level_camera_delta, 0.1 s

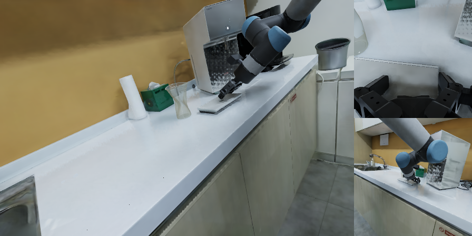R 148 216 737, -66 63 41, 61 13 78, 85. Camera 239, -9 33 94, 96 27 0

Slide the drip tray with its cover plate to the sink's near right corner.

R484497447499500498501
